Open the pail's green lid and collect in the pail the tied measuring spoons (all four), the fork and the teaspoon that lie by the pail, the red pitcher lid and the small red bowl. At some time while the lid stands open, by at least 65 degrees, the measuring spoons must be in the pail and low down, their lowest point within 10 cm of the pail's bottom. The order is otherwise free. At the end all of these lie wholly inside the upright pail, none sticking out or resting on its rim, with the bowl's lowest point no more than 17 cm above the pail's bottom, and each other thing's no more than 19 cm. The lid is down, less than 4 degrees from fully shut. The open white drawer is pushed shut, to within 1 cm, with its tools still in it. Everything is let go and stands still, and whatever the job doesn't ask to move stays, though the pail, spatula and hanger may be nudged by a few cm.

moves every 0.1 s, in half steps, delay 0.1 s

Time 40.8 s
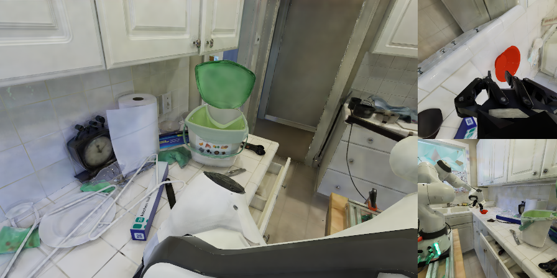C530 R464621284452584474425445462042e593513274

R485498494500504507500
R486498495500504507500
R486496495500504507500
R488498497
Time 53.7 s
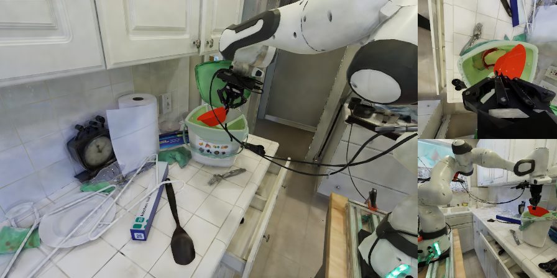C530 R521584448481598504408481534003e576497334

R502590518507502500497
R502586518507502500497
R504582519507500500497
R504578519507500500497
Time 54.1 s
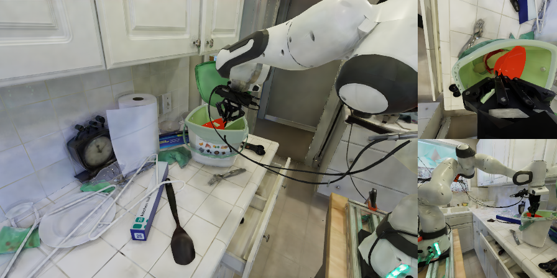C530 R521598447481598504408481534003e572502335

R502568518507500500497
R502558518
R500536517
R498516518
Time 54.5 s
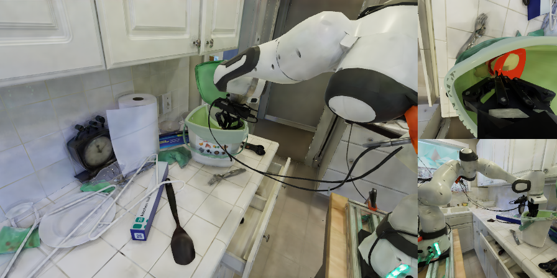C530 R522607447482598504408481534003e569505336

R498500518506500502523
R496494517505500503523
R496492517505500503521
R496492517506500502511e497504501
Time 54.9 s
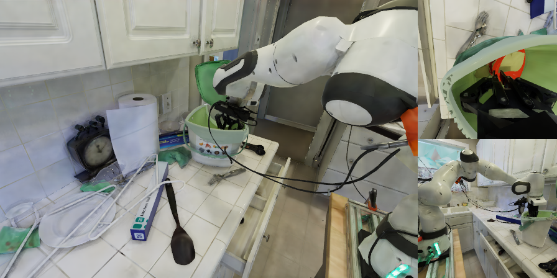C530 R522609448481598505408481534024e569506336

R498494513e497504501
R499496509
R498496506
R498498503
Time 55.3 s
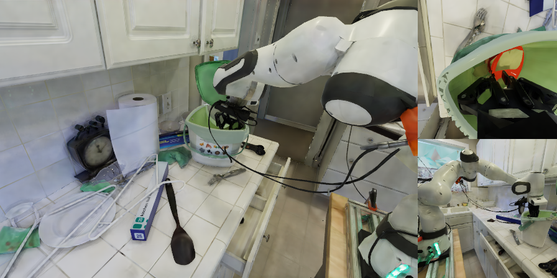C530 R522608449481598507408480534026e569506337

hold
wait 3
R506478499
R509454497
R514420493496500495500
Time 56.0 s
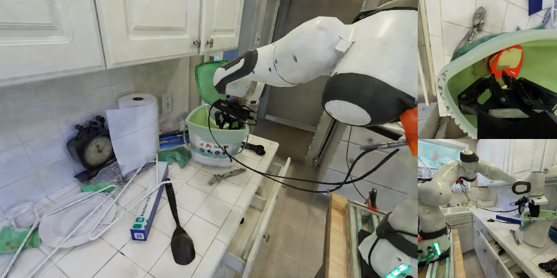C530 R522606451480598509408479534026e569506336

R518394483492500490500
R520374477488500482500
R520366475486502478500
R518382476485504480500
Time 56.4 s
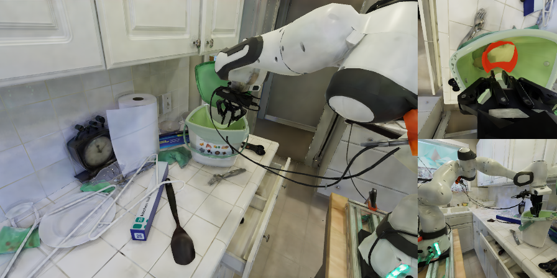C530 R523590452486599508407484532026e571503335

R519404479485504483500
R520444482489506488500
R520472485491506489500e508490506
R519492486491506492500
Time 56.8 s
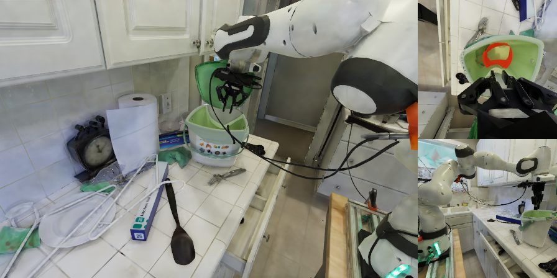C530 R523578450491599505406489532026e573501335

R521498487493504493500
R521498490493504493500
R521498490493504493500
R516496494494504494500
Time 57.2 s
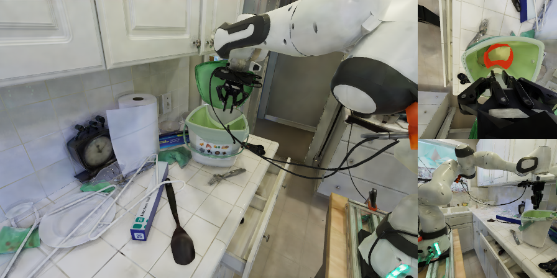C530 R524578450492600504406491533026e573501335

R509496497
R502496497
R501496496
R498498496
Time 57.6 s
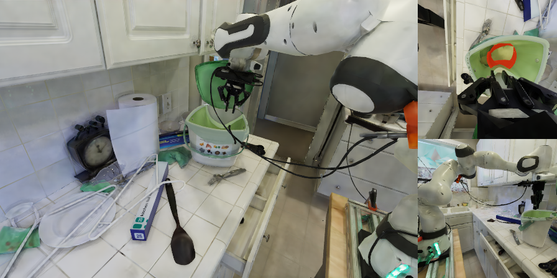C530 R526578449495600502406494535026e573501336

R498498496
R498500496
R498500496
R497502498
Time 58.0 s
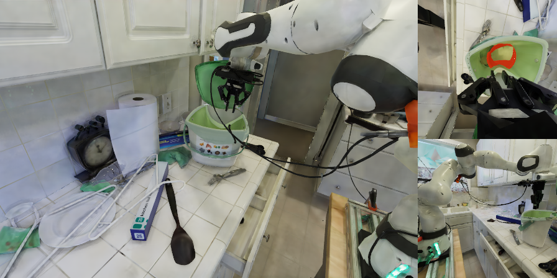C530 R526577449494600502406494535026e573500336

R497504498
R498504499
hold
hold
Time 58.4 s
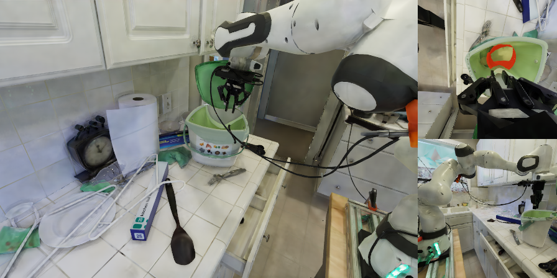C530 R526577449494600502406494535026e573500336

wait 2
R524500500503494499509
R546498500506486499509
R574498497508476498514
R590496496512470501507
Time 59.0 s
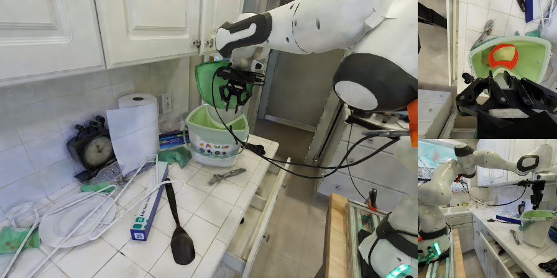C530 R529577449496600502405495532036e574499335

R589498493512470501506
R592500490512468501508
R594500489513466499508
R592502490514466500508
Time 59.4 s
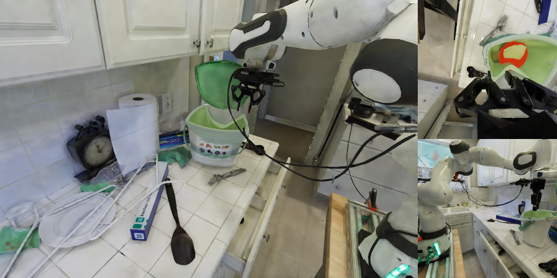C530 R542576449497600506402496519046e578495331

R594502489514466500509
R599502490514466500508
R595500492513466499506
R589500493513468499507
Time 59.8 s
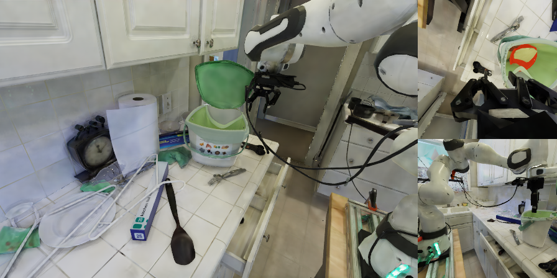C530 R557576448496599511400496501059e583490325

R578500495513472499508
R568500496513474499506
R558500496511478498500
R547498498511482498500
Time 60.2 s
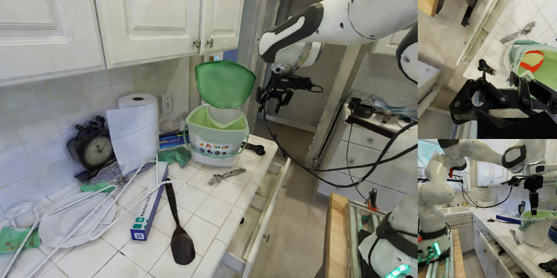C530 R567576447495599513401497490067e587488322

R539498500510484500500
R533496501510486500500
R530496501510488500500
R528496502510490500500
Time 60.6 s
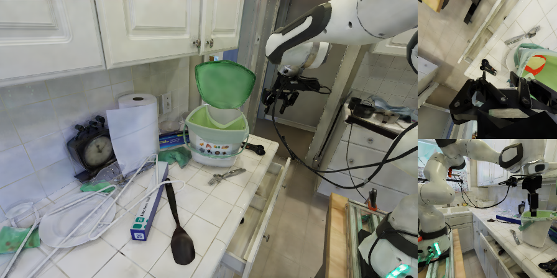C530 R572576447495599515401497483067e589487321

R528496502508490498500
R528494502508490498500
R522494503508492498500
R518494502508494498500
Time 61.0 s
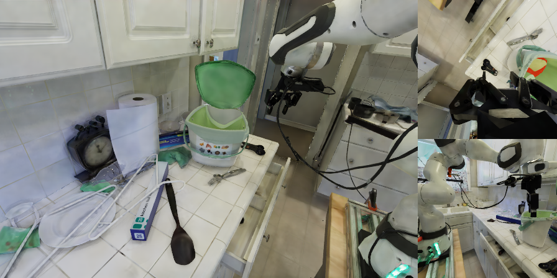C530 R575576447495599515402498480067e590486320

R512494503507494500500
R512494503507496500500
R511494505507496500500
R511494505507496500500
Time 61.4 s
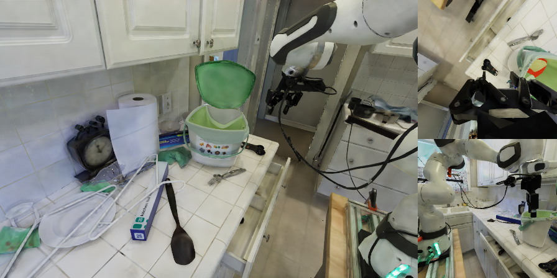C530 R575576447495599516402498480067e590486320

R508496503507496500500
R504498501
hold
hold
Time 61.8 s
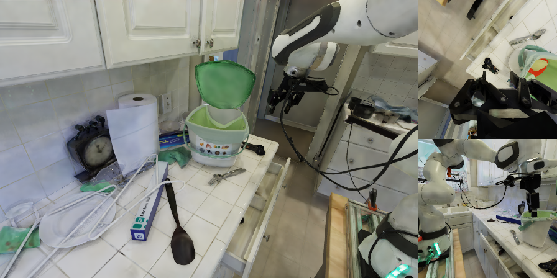C530 R576576447495598518403499478067e591486319

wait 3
R498494503e502498501
R498478511503500502500e521486505
R497460522507498504500e550468512
R499444538510498507500e587448528
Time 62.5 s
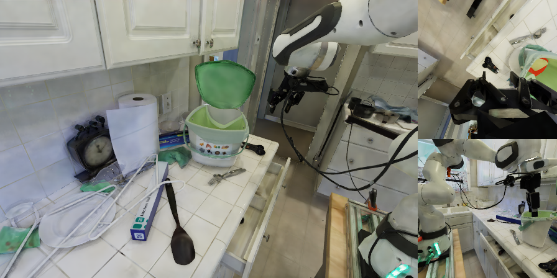C530 R577573448494598521403499477067e594484318

R501446552510496510500e623432554
R501464566507496514500e650426589
R500500582503496517500e663432627
R496548591497496515500e660448667
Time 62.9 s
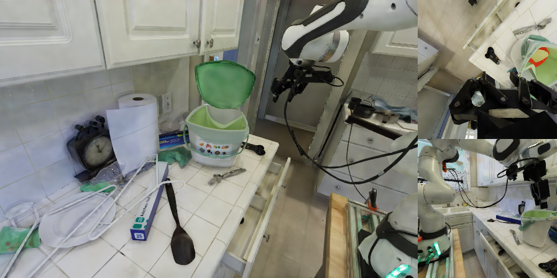C530 R579564455493595530403501475067e605478322

R487600598494494513500e643474696
R474650591492490509500e615502716
R463686579491488503500e583530720
R455708559488486499500e548552711
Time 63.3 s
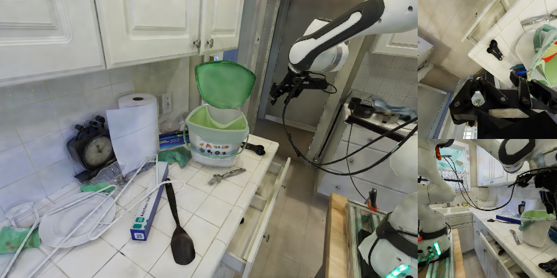C530 R581579468488595530405498470067e624474346

R451712540489484495500e518566691
R455696523490484493500e497572662
R462662513493488493500e484566627
R473612511494492494500e482550587
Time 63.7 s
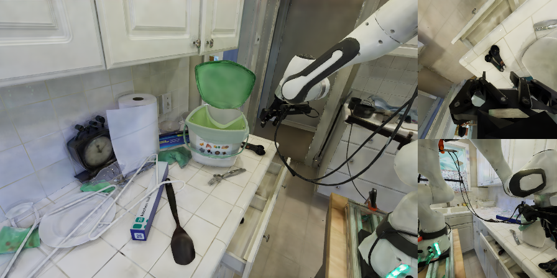C530 R576609470489596524408499462067e628481368

R483560515e487532551
R490524518
R494504515
R497502512
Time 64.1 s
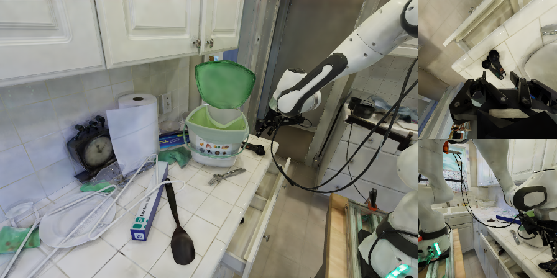C530 R574616470489597523409499460067e627485376

R499504509
R499506504
R501508503
R500508500
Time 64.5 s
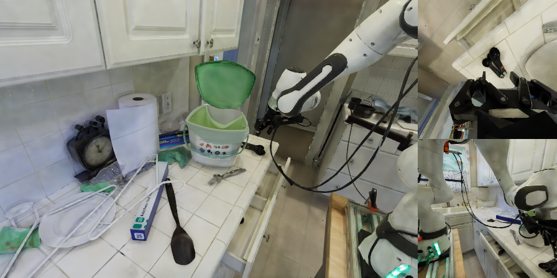C530 R573616472489597524408500460067e626485376

R500504500
hold
hold
hold
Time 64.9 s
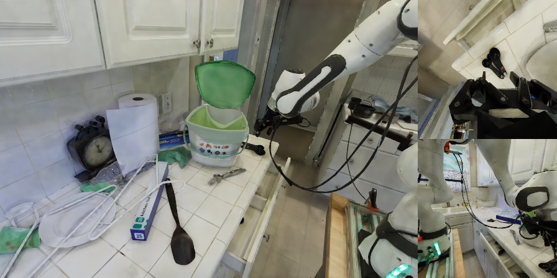C530 R573617472490597523408500460067e626486377

hold
hold
hold
R504514491493498496500
R507528486484498492500
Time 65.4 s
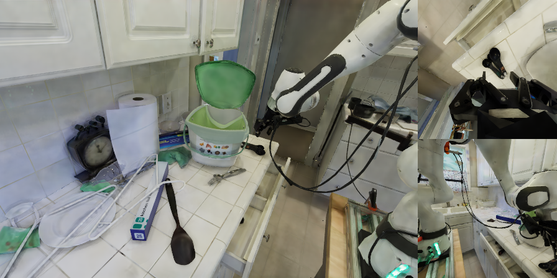C530 R574617472490597523408500460067e626486377

R509550480472496488500
R507566478464496485500
R505580479460494485500
R501584481457494485500
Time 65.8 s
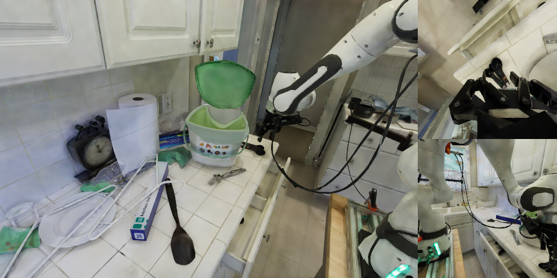C530 R577624466501600507408503460067e625489381

R492566490468494493500
R488560499478494497500
R488556504483496500500
R491550503487496501500
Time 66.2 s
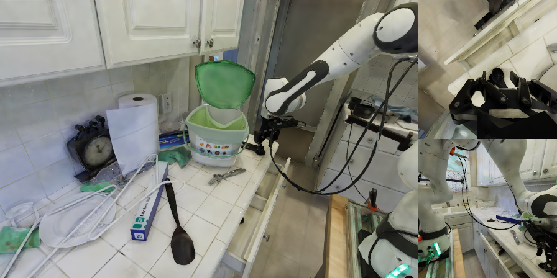C530 R578633464506600494409503459067e624496388

R492538504492496502500
R489532509493496503500
R489526512496496502500
R488522514498496503500
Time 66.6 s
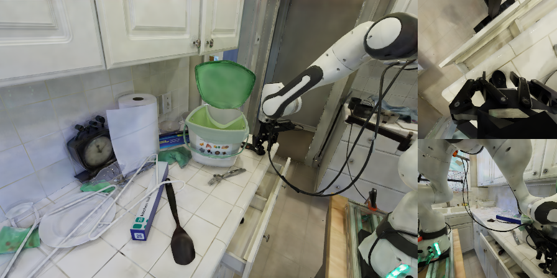C530 R577639465506599489409502459067e623500392

R488522514498494503500
R490518510498494503500
R491512513
R490508518
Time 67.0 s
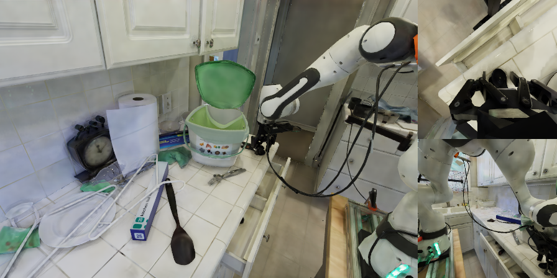C530 R576641466506599489409501459067e623503394

R490506518
R491506513
R492506509
R495506504499496502460
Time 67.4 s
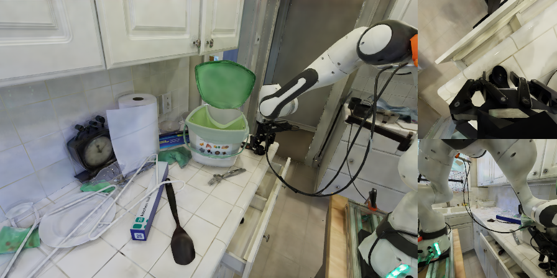C530 R576641468506599489409501459067e622504395

R496506502499496502460
R496506502499496502460
R496506502499496502460
R496504502499496502460
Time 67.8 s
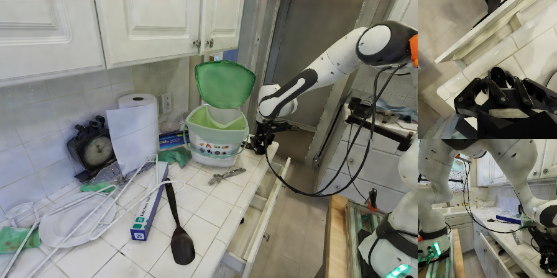C530 R575641468506599489409501458042e622504395

R497504501499498502460
R497504501499498502460
R498504499499500502460
R498504499
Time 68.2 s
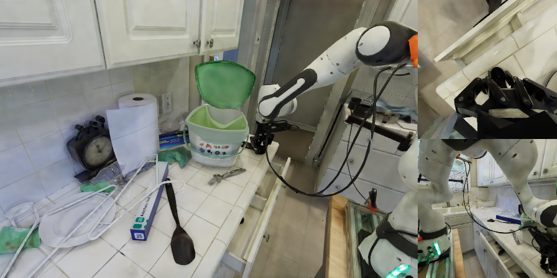C530 R575641469506599489410501457042e622504395

R498504499
R498504499
R498504499
R498504499
R498504499
R499504497
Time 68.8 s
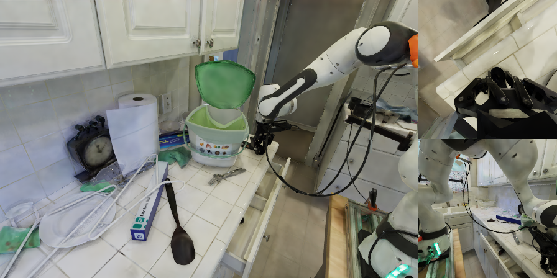C530 R575641469506599489410500457042e622504395

R499504497
R499504497
R499504497
R499504497
R499504497
R499504497
R499504497
R499504497
R499504497
R499504497
R499484497
R499464497
R502436494
R507408490
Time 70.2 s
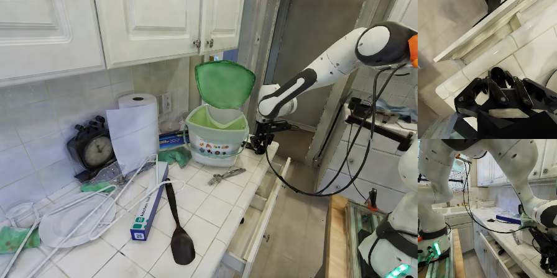C530 R575641469505599488409500458042e622504395

R513374480
R524352468
R534344458
R541348446
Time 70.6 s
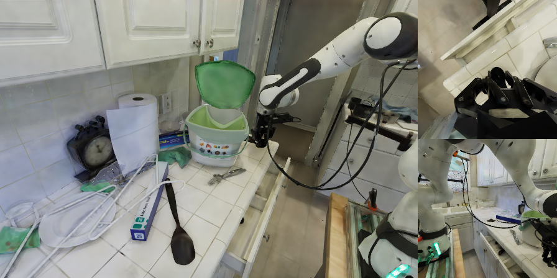C530 R575626469504599488409499458042e623497389

R543370444
R539394446
R532428456
R525456464
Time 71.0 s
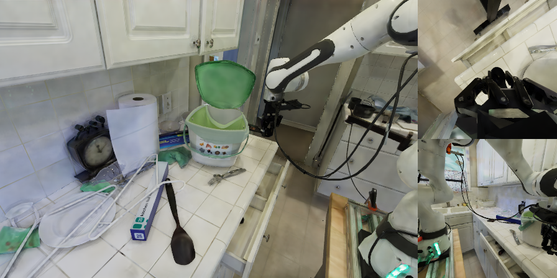C530 R578611465504599488409499458042e625489381

R520474470
R517480475
R516480480
R514478483
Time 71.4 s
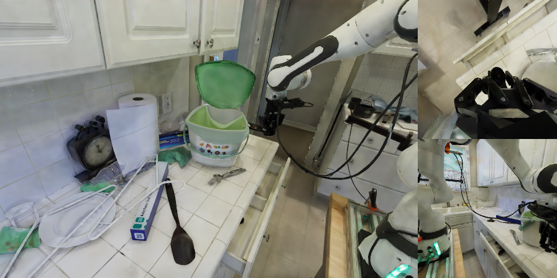C530 R579610463505599487410499457042e626487378

R515478486
R510482490
R506488492
R501496496
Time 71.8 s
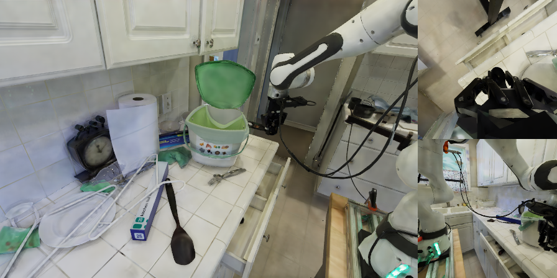C530 R581607461505599489410500457042e627485376

hold
R498504503
R498504503
R498504506
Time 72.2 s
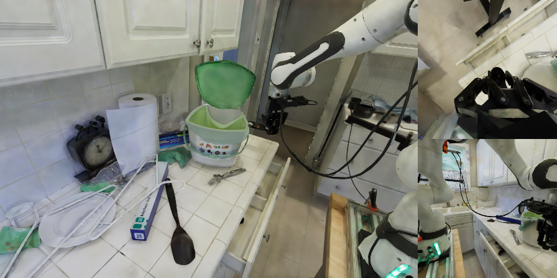C530 R581607460506599488410500457042e627484375

R497504505
R497504505
R497504505
R497504505
R497504505
R498502506
R497500508
R498500506
R499500504
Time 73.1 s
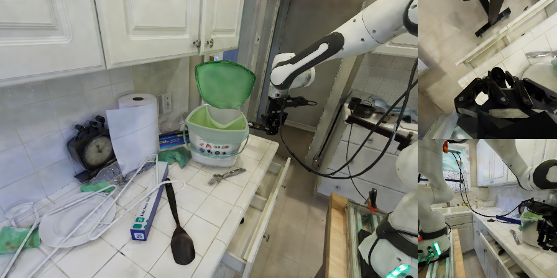C530 R581607461505599488410500457042e627485375

hold
hold
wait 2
R501482481503502502490
R500464461507504504490
